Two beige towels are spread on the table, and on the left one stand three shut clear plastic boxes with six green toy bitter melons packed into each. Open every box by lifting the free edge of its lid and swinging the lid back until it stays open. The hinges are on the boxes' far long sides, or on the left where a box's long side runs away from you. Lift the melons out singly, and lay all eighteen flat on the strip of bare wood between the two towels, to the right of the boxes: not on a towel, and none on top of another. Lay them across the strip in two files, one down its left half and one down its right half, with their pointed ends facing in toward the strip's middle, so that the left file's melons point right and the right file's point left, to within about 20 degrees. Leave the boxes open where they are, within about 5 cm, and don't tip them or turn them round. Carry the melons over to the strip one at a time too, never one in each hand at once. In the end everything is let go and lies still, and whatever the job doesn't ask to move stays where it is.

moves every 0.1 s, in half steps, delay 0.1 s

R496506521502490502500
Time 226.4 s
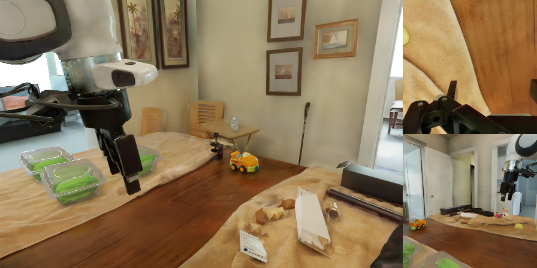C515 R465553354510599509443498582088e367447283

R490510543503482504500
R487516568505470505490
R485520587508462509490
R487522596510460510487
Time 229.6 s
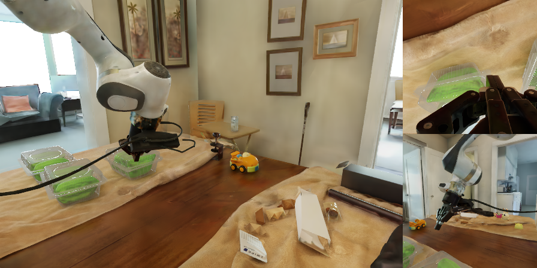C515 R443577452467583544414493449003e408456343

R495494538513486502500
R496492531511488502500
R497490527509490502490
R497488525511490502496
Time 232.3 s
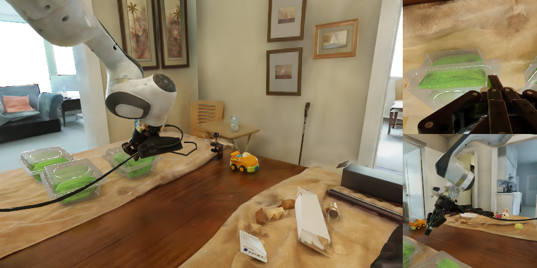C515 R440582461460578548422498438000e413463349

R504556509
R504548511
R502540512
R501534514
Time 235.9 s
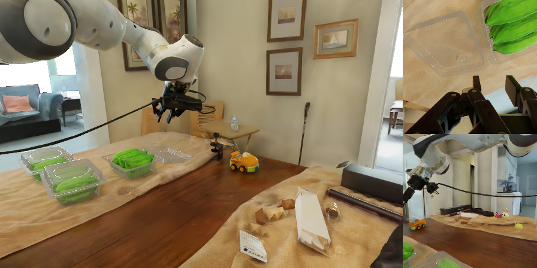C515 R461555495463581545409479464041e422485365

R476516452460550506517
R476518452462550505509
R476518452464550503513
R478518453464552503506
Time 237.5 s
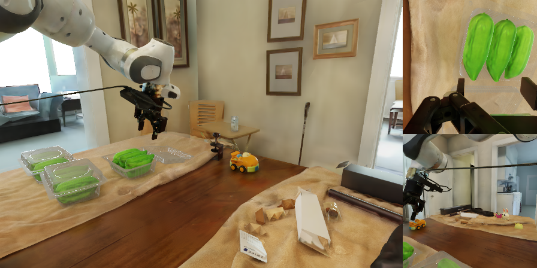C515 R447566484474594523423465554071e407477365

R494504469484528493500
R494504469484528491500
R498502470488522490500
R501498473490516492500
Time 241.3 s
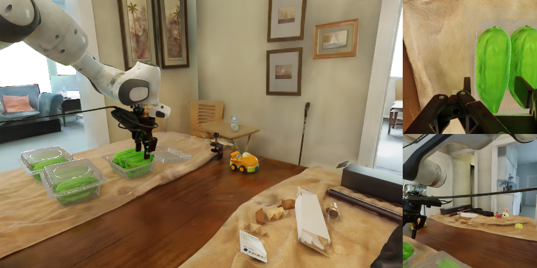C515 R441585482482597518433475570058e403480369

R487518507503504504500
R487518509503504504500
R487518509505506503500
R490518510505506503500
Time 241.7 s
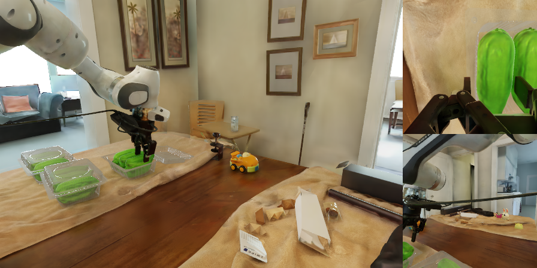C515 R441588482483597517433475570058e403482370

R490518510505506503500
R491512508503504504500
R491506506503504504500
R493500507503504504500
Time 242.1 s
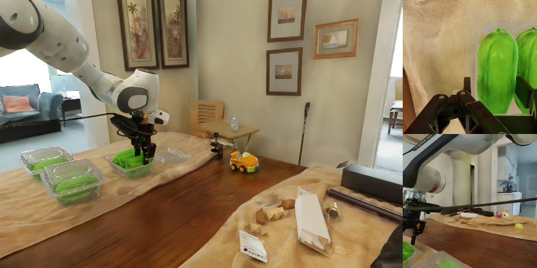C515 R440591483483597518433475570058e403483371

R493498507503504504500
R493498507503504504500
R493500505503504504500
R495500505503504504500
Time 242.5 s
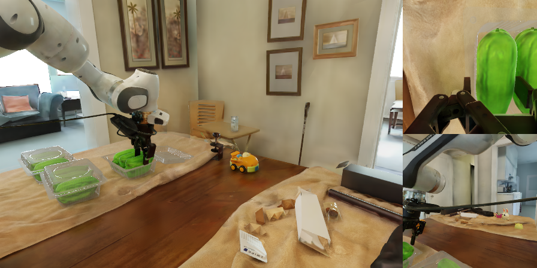C515 R440591483482597518434475571058e403483371

R496500503
hold
hold
hold
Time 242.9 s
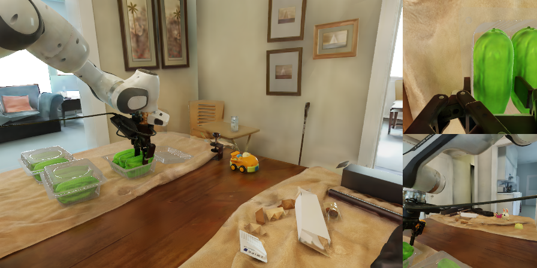C515 R439591484481596519435473571058e403483371

hold
R500500498500500500460
R499500496500500500460
R501486494500500500460
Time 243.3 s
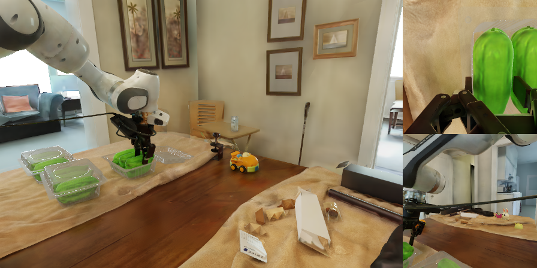C515 R439591484481596520435473571051e403483371

R504474491500500500460
R507456486500500500460
R511438482500500500460
R517412472
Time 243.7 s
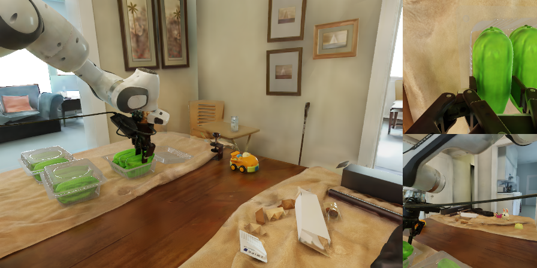C515 R440589484481596521435472571046e403482370

R519392462
R512414459
R506442460492498500490
R502474461492498500490
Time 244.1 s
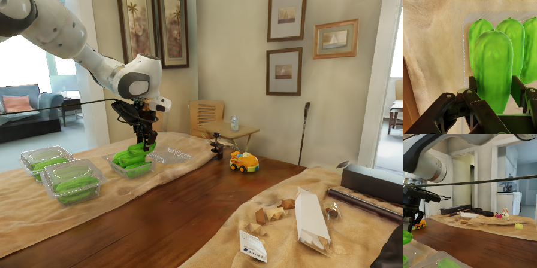C515 R442577485481595524436470571046e403478367

R501492465491498498490
R502498467491498498490
R502496471491498498490
R499492476494498499490
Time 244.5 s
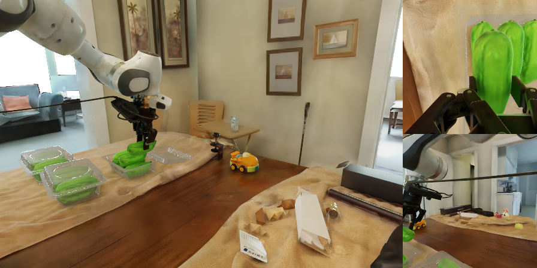C515 R442576483481596522436471571046e403476366

R499488484
R500490490
R501494494
R502500498
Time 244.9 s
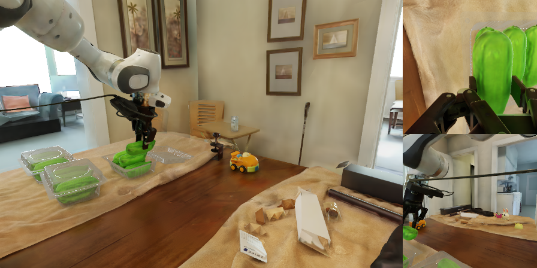C515 R442575480481596520435473571046e403474365

R502504502
R503504504
R503504504
R503502505
R503502505
R501502506
R501502506
R501502506
R501502506
R501502506
R501502506
R501502506
R501502506
R501502506
R501502504
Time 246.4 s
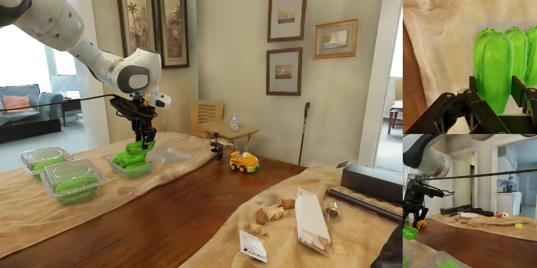C515 R442575480481596519435473571046e403474365

hold
hold
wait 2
R519498492501488496490
R540496484502478491490
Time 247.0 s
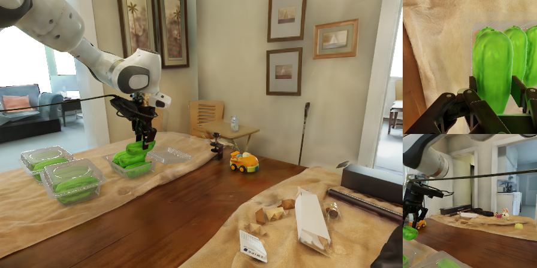C515 R442575480481596519435473571046e403474365

R562496473504462487490
R575496467503452485490
R578498464503446485490
R576498462502444487490
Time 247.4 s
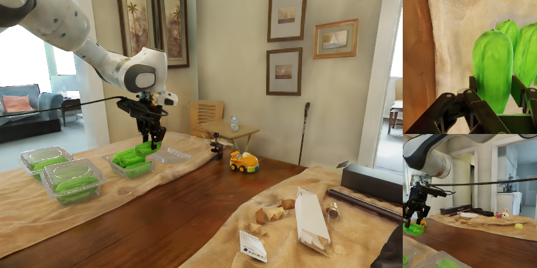C515 R452574477485597518423477559046e406475364

R573502465502442487490
R573506467502442487490
R573510467502440487490
R571512469500440488490
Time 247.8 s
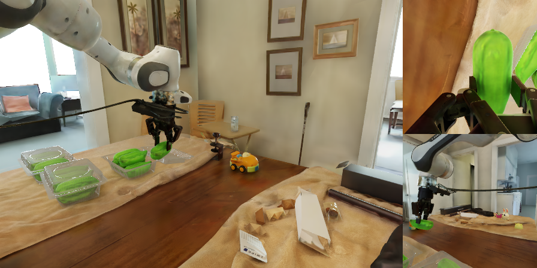C515 R465575471488598516409483537046e411475363

R571514469500440488490
R572516471500440488490
R574520471500440488490
R574522471500440490490
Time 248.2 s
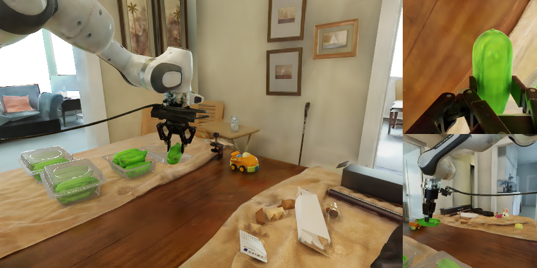C515 R477577465492599512401491510046e416478363

R574522471498440490490
R574522471498440490490
R574522473498440490490
R574522473498440490490
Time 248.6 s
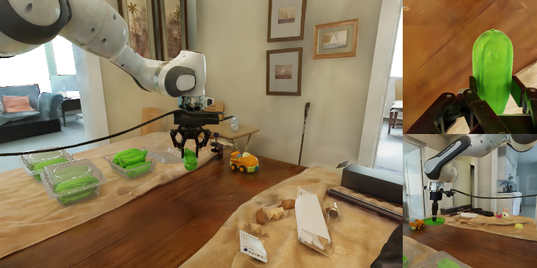C515 R490580460495599510402497483046e422481362

R574522473496440491490
R574522473496440491490
R575524475496440493490
R575526477496440493490
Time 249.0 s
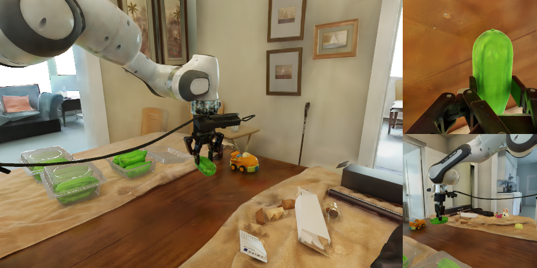C515 R502584454499600506410502456046e428486362

R575532477495440493490
R573536479495442493490
R549528490497456496490
R536534497498464498490
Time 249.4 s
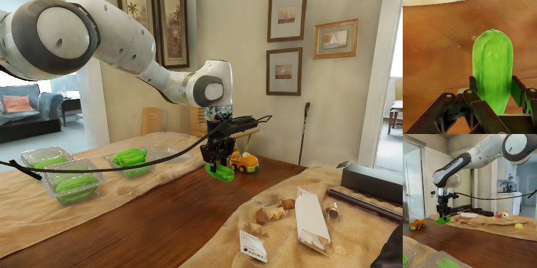C515 R514588449502600504425504434046e434492361

R527536501498470498490
R523538502498472498490
R513538504500480500490
R505534505500486502490
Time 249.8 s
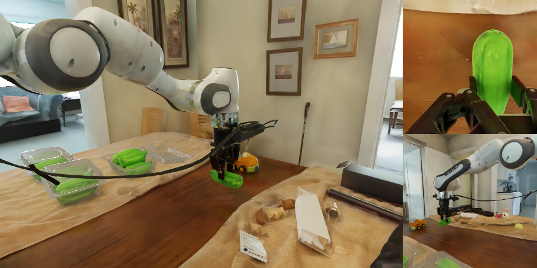C515 R519594447503600502433504426046e437498361

R502528508500490502490
R500520510502490500490
R498516509502492500490
R498516509502492500490
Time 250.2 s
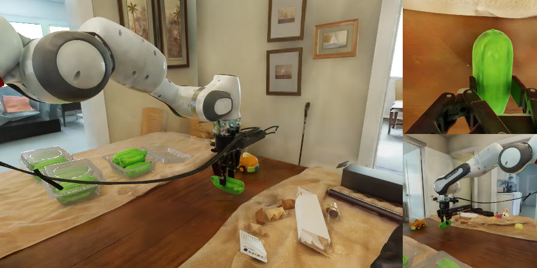C515 R520598447503600501435503424046e438502362

R498518511502492500490
R500520510504492499490
R500516510504492499490
R500510510504494499490
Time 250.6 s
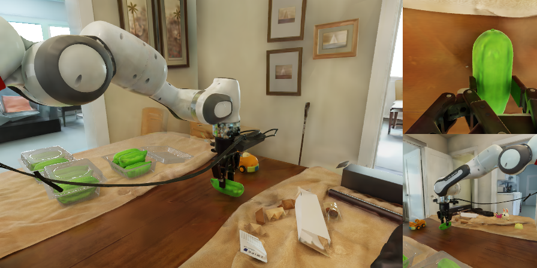C515 R520601447502600501435502424046e438503362

R500504510504494499490
R500500510504494499514
R500500510504494499509
R500500510504494499509
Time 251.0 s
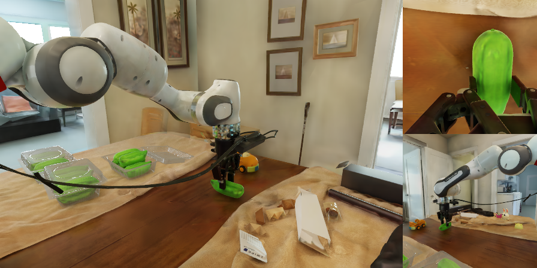C515 R520602447503600501435503424049e438504362

R500500508502494500500
R499502504
hold
hold
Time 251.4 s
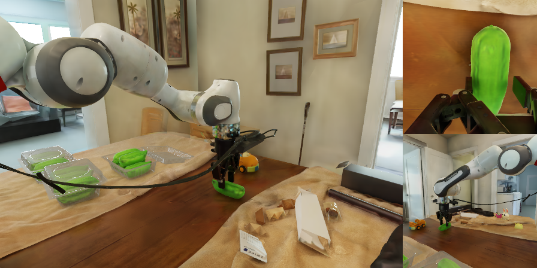C515 R520601448503600502437504422055e439504362

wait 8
R496478501500502502500
R490456502500506502500
R469438508503516505500
R447426512504528509500
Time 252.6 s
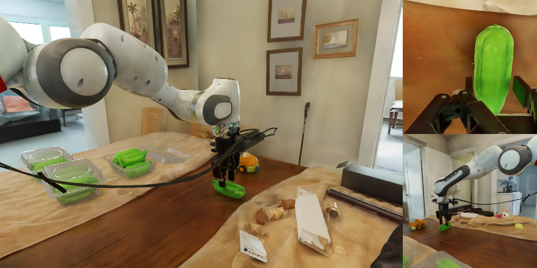C515 R520600450504600504437505422055e438504362

R420430518505540513500
R400442520504548518500
R386456521504554520506
R380466520504556522506
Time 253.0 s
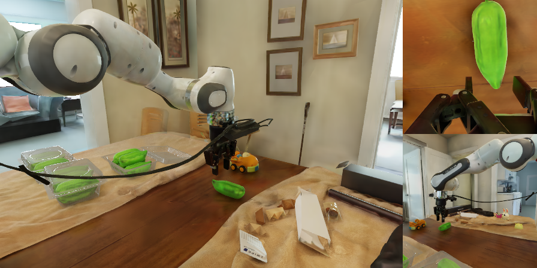C515 R514591455502600507425506434056e436498362

R381472518502558522506
R387472516504558522500
R391472518504560522500
R393472517504560522500
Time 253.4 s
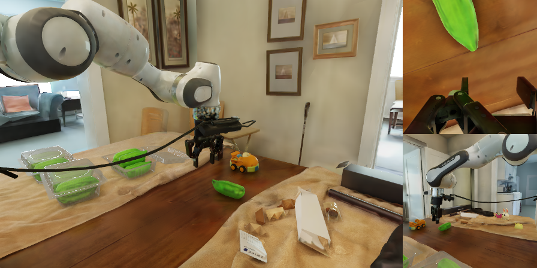C515 R499588462495599510411500455063e430492363

R393470517504560522500
R391470518502560522500
R391470518502560522505
R393470517500558522505
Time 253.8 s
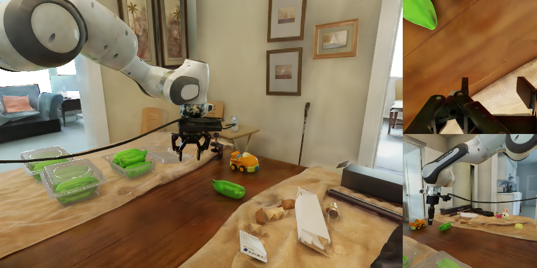C515 R486585468490599514402493480063e426488364

R395470517500558522506
R397468516500558522500
R397468516499558525500
R397466516499558525500
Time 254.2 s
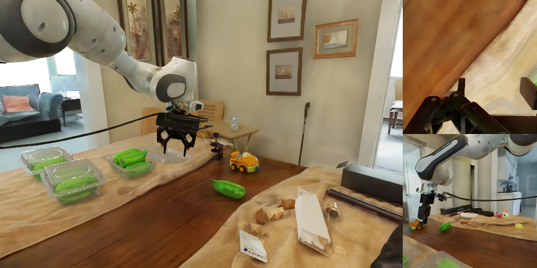C515 R472582474485597518401484505070e421484365

R399466516497558525500
R401464516497558525500
R401464516497558525500
R405464515497556525500
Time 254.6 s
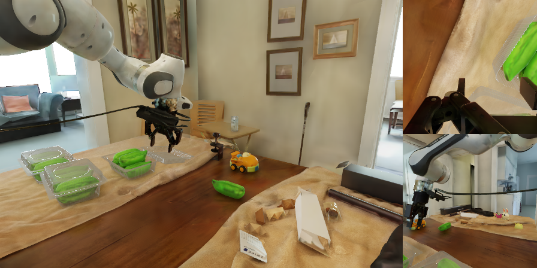C515 R458578480480596522408474530070e416481365

R429472502496542521500
R436474498496538519500
R444476497496536519500
R447476498497534517500
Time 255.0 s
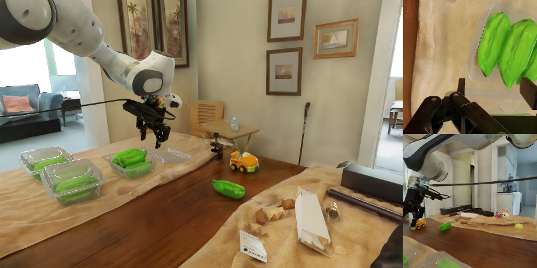C515 R448575485476594525418467547070e413479365

R449478498497530517500
R454480495497526515500
R460482492496524513500
R465482491496522511500
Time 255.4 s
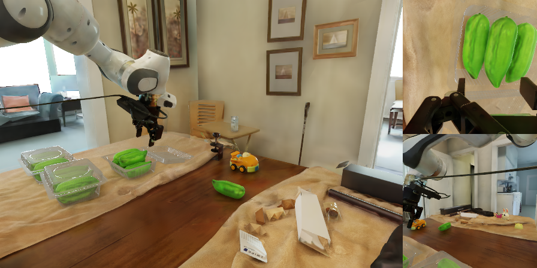C515 R443573487474593526426463556070e411478365

R467484488498520511500
R469484488498520511500
R469484488498518511500
R473486487498518511500
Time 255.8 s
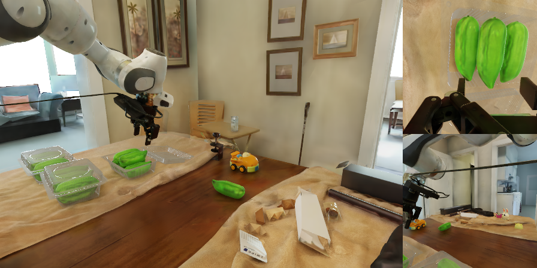C515 R440572489473592527430462560070e410478365

R476486484498514509500
R480488484498512509500
R484490481499510506500
R484490481499510506500
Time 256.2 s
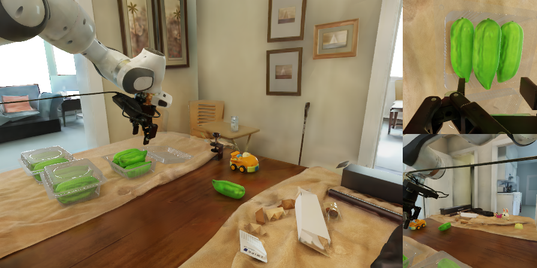C515 R439572489473592528432461562070e409477365

R484490481499510506500
R484490481499508506500
R486492480497506505500
R490498482496504503500
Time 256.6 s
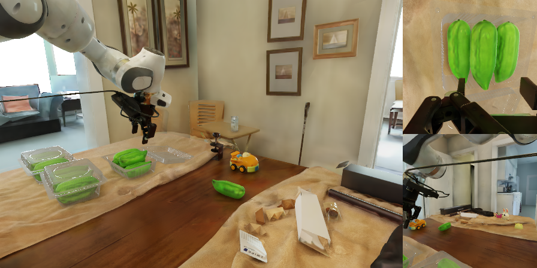C515 R438570489472591529434460564070e409476364

R497504486
R500506492
R504506497
R505504503
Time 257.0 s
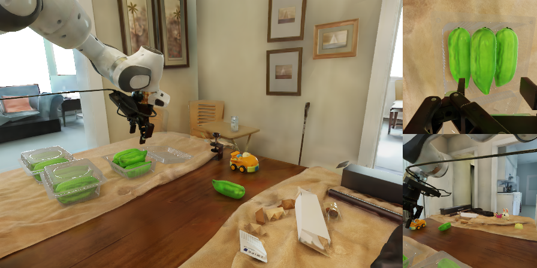C515 R436570486471592528436460565070e408474363

R503502505
R501500506
R501500506
R501500506
R503500505
R503500505
R503500505
R503500505
R501502506
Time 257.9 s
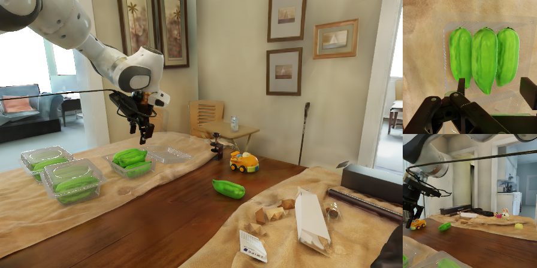C515 R437570486472592528436460565070e408474363

R501502504
R501504504
R500504502
R500504502
hold
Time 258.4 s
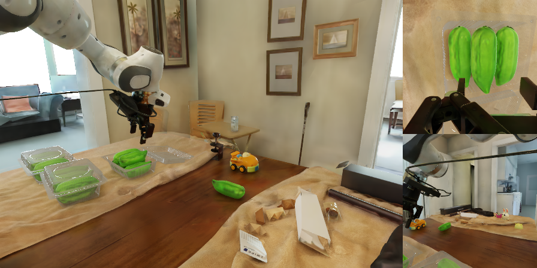C515 R437570487472592528436460565070e408474363

hold
hold
hold
hold
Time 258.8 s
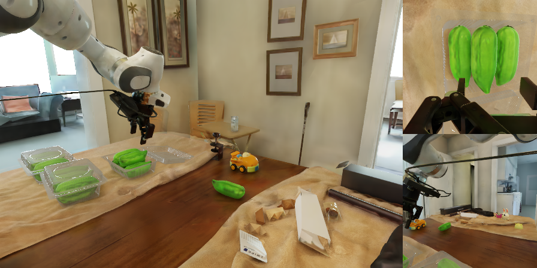C515 R437570487472592528436460565070e408475364

R493520504500502502500
R487538509
R479560516500502502496
R474572525
R474572532502504500495
R476568533
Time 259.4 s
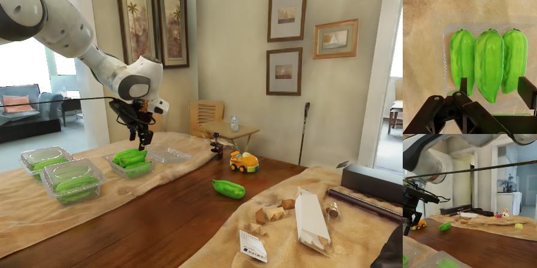C515 R435579488472592527436461566066e408478366

R480556531
R483546528
R483544528
R483546528505502503500
